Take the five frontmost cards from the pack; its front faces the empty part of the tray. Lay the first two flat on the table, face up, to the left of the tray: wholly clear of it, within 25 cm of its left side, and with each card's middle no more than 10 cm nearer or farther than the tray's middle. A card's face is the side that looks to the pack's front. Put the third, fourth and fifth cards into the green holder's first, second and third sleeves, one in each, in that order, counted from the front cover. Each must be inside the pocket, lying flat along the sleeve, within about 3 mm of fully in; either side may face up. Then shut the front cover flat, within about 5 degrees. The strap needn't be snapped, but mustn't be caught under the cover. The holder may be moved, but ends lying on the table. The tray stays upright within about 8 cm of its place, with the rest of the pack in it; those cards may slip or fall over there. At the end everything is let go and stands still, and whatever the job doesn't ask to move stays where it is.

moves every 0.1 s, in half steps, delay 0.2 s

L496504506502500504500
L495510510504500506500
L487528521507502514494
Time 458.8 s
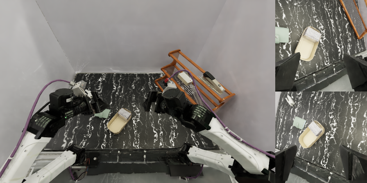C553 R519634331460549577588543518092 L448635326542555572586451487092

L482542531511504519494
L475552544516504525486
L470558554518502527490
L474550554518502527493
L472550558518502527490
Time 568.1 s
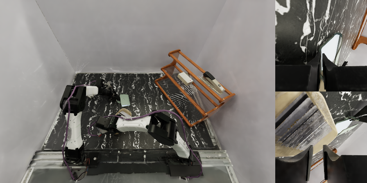C553 R463690336486579559461441570021 L460704387572564527563423514000

L512504493496498504514
L514502493494498506508
L514500493494498506513
L514504493495498510506
L516504493493498513512
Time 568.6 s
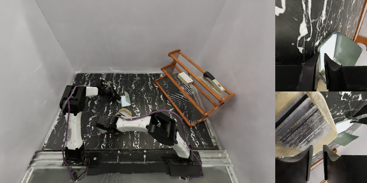C553 R463690336486579559461441570021 L461703387574561529560421513008

L514504493493496515509
L514504495493496519513
L514506495493494521508
L514506495492492525513
L514508493492490527508
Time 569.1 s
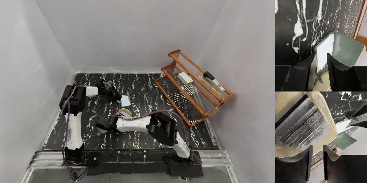C553 R463690336486579559461441570021 L462701387573562529561422513025

L514508493492490529513
L512510493492490529508
L514510493492492529513
L514510493492492531508
L518508493492494531512
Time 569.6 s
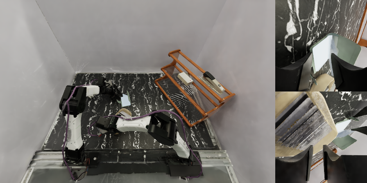C553 R463690336486579559461441570021 L464700388568567531566426515040

L518510493492494531508
L520508495494494528511
L520508495494494528507
L516508493496496522505
L512510493495496518500
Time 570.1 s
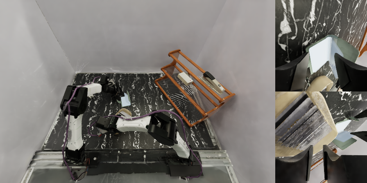C553 R463690336486579559461441570021 L466699388558575531574435517057

L512510493497498512500
L511510491497498510500
L512510493497498510500
L510510493497498510500
L511510491497498510500
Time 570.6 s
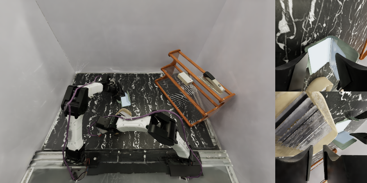C553 R463690336486579559461441570021 L466699388555577532577438518057

L509510491497498508500
L509510491497498508500
L509510491497498508500
L511510491497498508500
L511510491497498508500
L511510491497498508500
R504486498498498496500 L509510491497498508500
R508472495498498494500 L510510493497498508500
R506454500498498496490 L511510491497498508500
R496436506498498502490 L511510491497498508500
R485432517499496516491 L509510491497498508500
R480434523498494526500 L511510491497498508500
R489440545497492538500 L509510491497498508500
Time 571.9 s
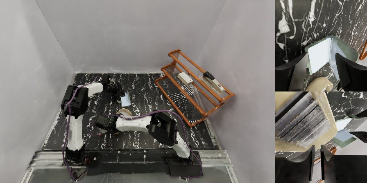C553 R464688336488580558459443571012 L466699388555577532577438518057

R494450565495492546500 L509510491497498508500
R511464575493492549500 L511510491497498508500
R512468581493490551500 L511510491497498508500
R500470564497490542500 L511510491497498508500
R496474560497490538490 L509510491497498508500
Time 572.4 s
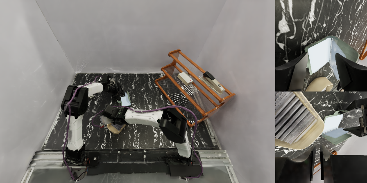C553 R468681346474579556470439573010 L466699388555577532577438518057

R492478559498490534490 L509510491497498508500
R498490554498492528500 L509510491497498508500
R504494554500496524500 L509510491497498508500
R497488538501496518500 L509510491497498508500
R489488519503494514500 L511510491497498508500
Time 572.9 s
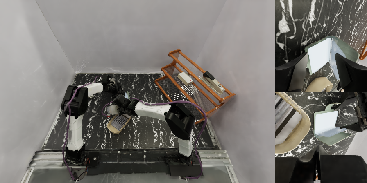C553 R474681359462576553481438576000 L466699388555577532577438518057

R483492513503492510500 L509510491497498508500
R481496517503492508500 L509510491497498508500
R482500525503494508500 L509510491497498508500
R484504533502496506500 L509510491497498508500
R482504531502496506500 L509510491497498508500
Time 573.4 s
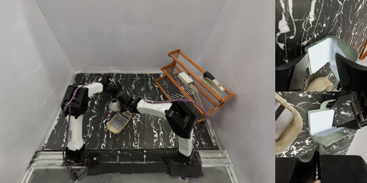C553 R475681362459575552483438576000 L466699388555577532577438518057

R478504532502496506500 L509510491497498508500
R476498532503496508500 L509510491497498508500
R474496534505496510500 L511510491497498508500
R476494530505496510500 L509510491497498508500
R478496528505496508500 L511510491497498508500
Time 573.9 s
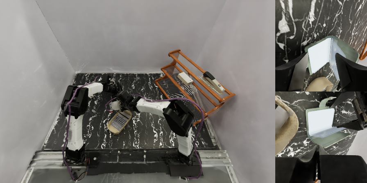C553 R475683366461576552483438577000 L466699388555577532577438518057

R476496528505496508500 L509510491497498508500
R476498534505496508500 L509510491497498508500
R478496532503496508500 L509510491497498508500
R480494525505496508500 L509510491497498508500
R479490521505496508500 L509510491497498508500
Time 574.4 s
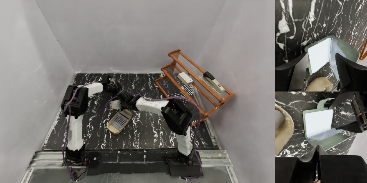C553 R475685368460576552483438577000 L466699388555577532577438518057

R479490515505496508500 L509510491497498508500
R479490513505496508500 L509510491497498508500
R479490513503496508500 L509510491497498508500
R481492513503496508500 L509510491497498508500
R485494511502498506500 L509510491497498508500
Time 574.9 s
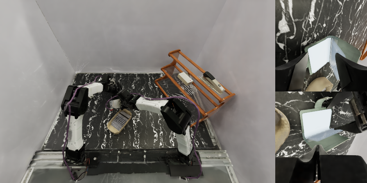C553 R474684370460575553483438576000 L466699388555577532577438518057

R494498506 L509510491497498508500
L509510491497498508500
L509510491497498508500
L509510491497498508500
L509510491497498508500
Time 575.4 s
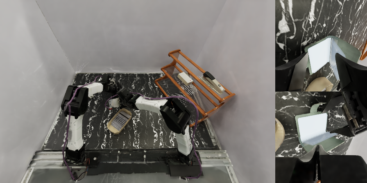C553 R472683371457573553484436575000 L466699388555577532577438518057

L509510491497498508500
R500502498 L508506493498500500496
L506502496499502492500
L504504496499504488490
R500502498500498500500 L502504496501504482493
R498502496 L500506494501506480489
R498502496 L500504494500506478493
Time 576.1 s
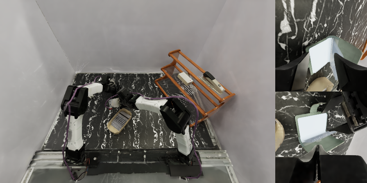C553 R472683371457573553484436575000 L465699388556576532575437518047

R498502496 L499506492499506480489
R498502496 L499506492499506480493
R498502496 L499508492497506482489
R496502496 L499508490497508482493
R506500500498498502500 L499512490495508486488
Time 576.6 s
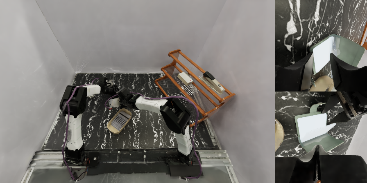C553 R472683371457573553484436575000 L464700388564570532570430516033

R516498503498498504500 L499512490495506488493
R528500504496500506500 L499512490495504492495
R545502507497504508500 L499508492498504496500
R551498507497504510500 L499508492
R547486507499506514500 L501508492
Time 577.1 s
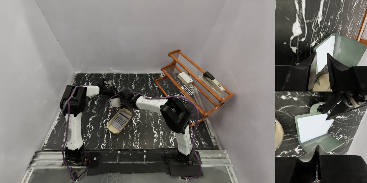C553 R473685372456573552484437576000 L463702387569566530565425515020

R539476509499506518500 L501508492
R533476510499506520500 L501508492
R533486508499506520500 L501508492
R532494506497508520500 L501508492
R530502504495508518500 L499508492
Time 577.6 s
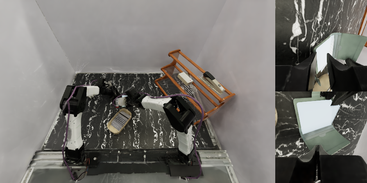C553 R482688374455573551490439579000 L463702387569565530564425515020

R528502504495510520500 L500508494
R526502504497510520500 L498508494
R526508502497510518500 L498508494
R522510502497508514500 L498508494
R516510501499506512500 L500506494
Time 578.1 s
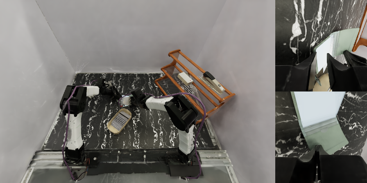C553 R489693376452572550498441581000 L463702387570565530564424514020

R514510499499506510500 L498506496
R512516493496504506500 L498506496
R512520493496504504500 L498506496
R511522491494504502500 L500506496
R513528491494504500500 L500506496
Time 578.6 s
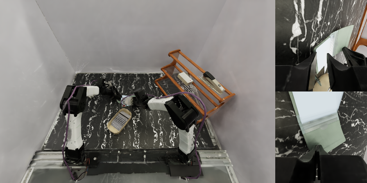C553 R492695377450569552502441581000 L463702387570565530564424514020

R513534489492504501500 L498506496
R513536487492504501500 L498506496
R513532487492504501500 L500506496
R513526489494502500500 L500506496
R511520489494502500500 L498506496
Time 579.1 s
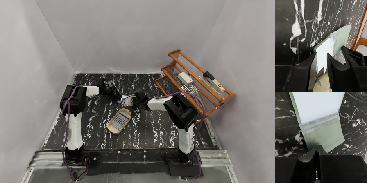C553 R492697377450569552502441581000 L463702387570565530564424514020

R511518489494502500500 L500506496
R511518489494504500500 L500506496
R511518489494504500500 L500506496
R511516489494502500500 L498506496
R507512491494502500500 L498506496
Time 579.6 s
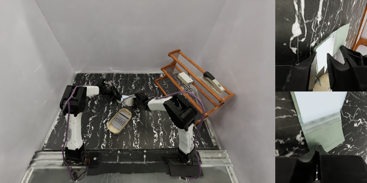C553 R492698377450569552503441581000 L463702387570565530564424514020

R509512491494502498500 L500506496
R507512491494502498500 L500506496
R507512491494502496500 L498506496
R509512491496502496500 L500506496
R507512491496500496500 L500506496
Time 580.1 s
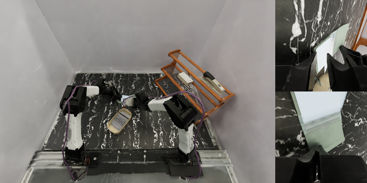C553 R492698377449568552504441581000 L463702387570565530564424514020

R507512491496500496500 L500506496
R507512491496500496500 L498506496
R507512491496500496500 L498506496
R507512491496500496500 L500506496
R507512491496500496500 L498500496
R507512491496500496500 L496496494494500500500
R510510493496502496500 L494490494
R510510493496502496500 L492482497
R510510493496502496500 L484484495496502500496
R510510493496502496500 L476484498
R510510493496502494500 L466482500498500500492
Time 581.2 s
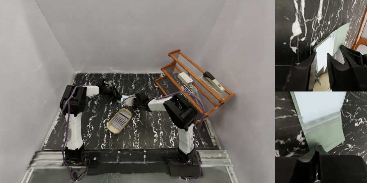C553 R492698377449568552505441581000 L462702387570566528565425515019

R510510493496500494500 L456478507500500500495
R511512491494500494500 L455470511500498500500
R508508495496500496500 L459454523506496500500
R510496493496500494500 L466434528508496499500
R511484489493500492500 L470414532510496499500
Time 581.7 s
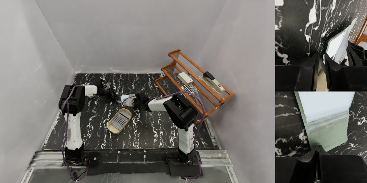C553 R493699376450569552504443582000 L457703383570568521565427520010

R511462489493500492500 L476386536512494499500
R509440491496500494500 L483362539516492499500
R508420497 L493354543522492498500
R497420510 L497362544526492496500
R488398525513496509500 L503358546532494496500
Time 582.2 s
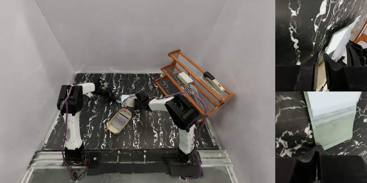C553 R496700373454575547502448585000 L453700381567572516567431527010

R490386533521494513500 L503374548532494494500
R497374536523492516500 L505386548532494494500
R514368535525490518500 L505392548532494492500
R530372532525490516500 L505396548532494492500
R532390526523490512500 L505396548532496492500
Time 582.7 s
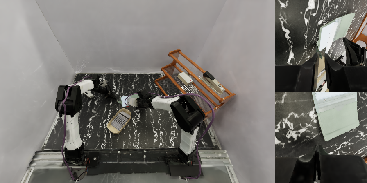C553 R502696371457580543502453588000 L453694382566573516568432527010

R531408518521490511500 L505396548532496492500
R523420514521488509500 L505396548532496492500
R517426513521488509500 L505402544530496492500
R511424517521488509500 L504420532526496494500
R504422522523490508500 L503448520518498495500
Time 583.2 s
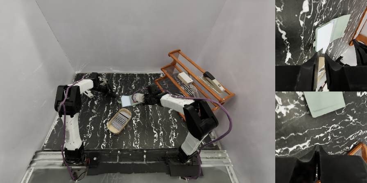C553 R514686372456577546505451587000 L453690384566572520568431524010

R494428523523490508500 L503478510508500495500
R490432523523490508500
R490434523523490508500 L500510498
R492434523523490508500 L498512498
R494432523523490508500 L498512498
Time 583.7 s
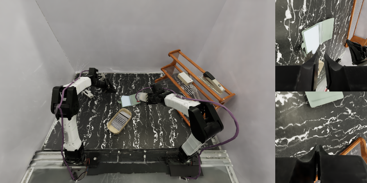C553 R518683372456577546505451587000 L454680388568568529566427518010

R494430524523490508500 L498512500
R490432523523490508500 L498514500
R486434523523490508500 L498512500
R480438523523490508500 L498512498
R478438524523490508500 L498510498
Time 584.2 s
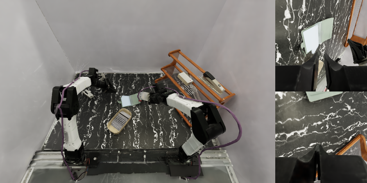C553 R521681372456577546506451587000 L454680388568567528565426518010

R478440526523490508500 L500506498
R478440526523490508500 L500504498
R480442525523492508500
R482452525519494509500
R486466523515496507500
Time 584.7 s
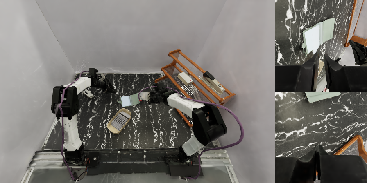C553 R521679372454576547504449586000 L453681388568568528565427519010

R489480517508498503500
R493488513
R497492510
R498498504
R500506500
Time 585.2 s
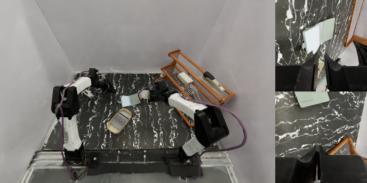C553 R519673374451571551504443582000 L453681388568568528565427519010

R502508498
R502508498
R502508498
R502508498
R502508498
R502508498
R502508498
R502508498
R504504500
R502502498
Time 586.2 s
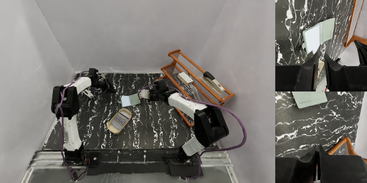C553 R519673375450570551504443582000 L453681388568568528565427519010

R502502500
R502502498
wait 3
L500500494496494502507
L499500486494488504507
L499496464487480511514
L500488444483470515510
L502466440487468517514
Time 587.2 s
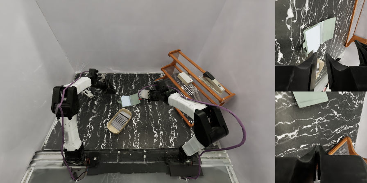C553 R519673375451571551504443582000 L453683386567569526566428521018

L508448443493468517508
L510450447495470514512
L508466445491470515507
L505476433487466515519
L505476423485464517515
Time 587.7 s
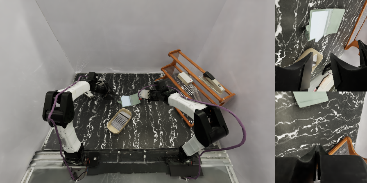C553 R519673375451571551504443582000 L453680373558577527567436538037

L506472413483462517510
L506470413485460519515
L504476412485456519514
L502486418487458519510
L504496418487456517512
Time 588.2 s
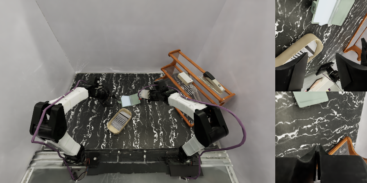C553 R519673375451571551504443582000 L456676358546584529565446554063

L506502419489454517512
L505506431491458515508
L509510431493460515509
L508512439495464514509
L505514450497468512507
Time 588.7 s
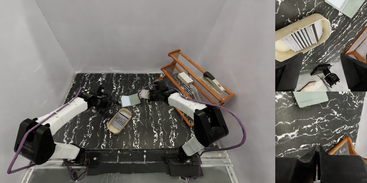C553 R519673375451571551504443582000 L461674341535589529559455567081

L503512460499476510505
L502512472501480508500
L499510482503484508500
L495518486504488506500
L492522495504490504500
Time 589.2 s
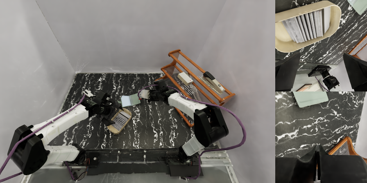C553 R519673375451571551504443582000 L465676332528592528555460573092

L492524497506492504500
L496518504508494501500
L499514508510494501500
L499514510510492501500
L499516510508492501500
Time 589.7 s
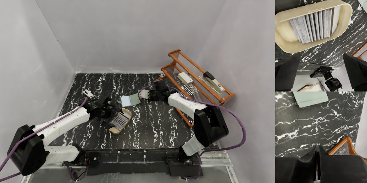C553 R519673375451571551504443582000 L465681329526593526555463575092

L497516510508492501500
L497514510508492501500
L497512510508492503500
L497508510506494504500
L497504510506492504500
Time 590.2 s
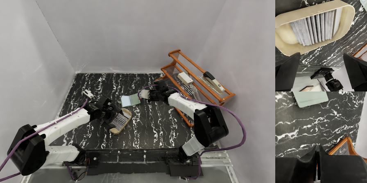C553 R519673375451571551504443582000 L464683328527593527555462575092

L497504510506492504500
L497504508506494504500
L497504508506494502500
L496504504504496502500
L498500504
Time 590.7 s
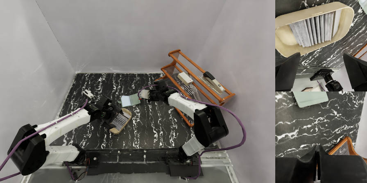C553 R519673375451571551504443582000 L464684329525592529554462575092

L500496502
L502496502
L500496500
L500496500
L502496500
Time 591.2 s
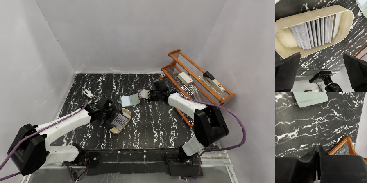C553 R519673375451571551504443582000 L464684330524592530553461575092

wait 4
L504506496498498500500
L506516494
L509526489494498502500
L509538487494498504500
L508546493494498504500
L506552498494498504500
L500550502496496504500
L500544504496496504500
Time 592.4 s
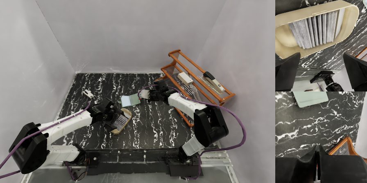C553 R519673375451571551504443582000 L466687328524593529554462575092

L498538502
L498528502
L496528500
L496530498496498504500
L494530496494498504500
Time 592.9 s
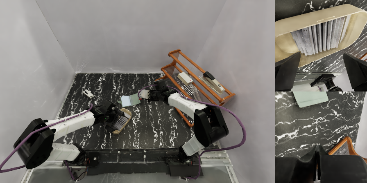C553 R519673375451571551504443582000 L467692328524593528554463576092

L494534494494498506500
L494532494494498504500
L494530496496498504500
L494526496496498504500
L494520496
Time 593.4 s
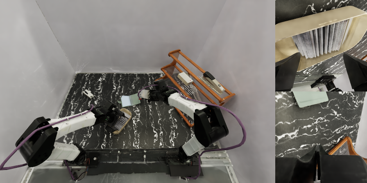C553 R519673375451571551504443582000 L467695328523593528554464576092

L494516496
L494518496496498504500
L494516496496498504500
L496512496
L498504498
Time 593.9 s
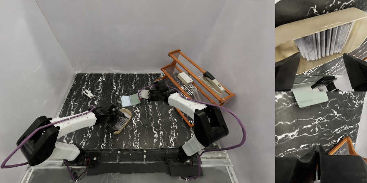C553 R519673375451571551504443582000 L466697328522594527554465577092

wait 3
L502500500
L502502502
L504502506
L507502508
L507498510
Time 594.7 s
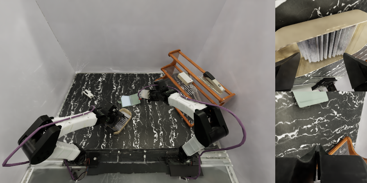C553 R519673375451571551504443582000 L466698328521594527554466577092

L509494511
L507486514
L505480516
L507472518502500498500
L507468518
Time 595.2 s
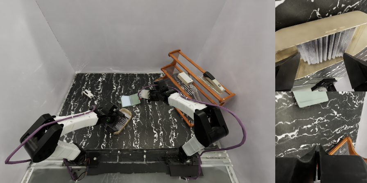C553 R519673375451571551504443582000 L467699329521594526554466577092

L507468518
L509466517
L512464521
L512468521498502500500
L509474519494502504500
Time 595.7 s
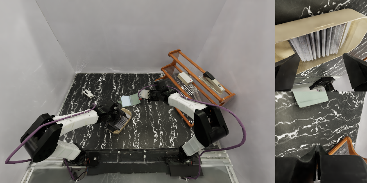C553 R519673375451571551504443582000 L469695331522594528553465577092

L509478519490502507500
L507480520487502509500
L507482520483502511500
L510484525481502511500
L512488529479502513500
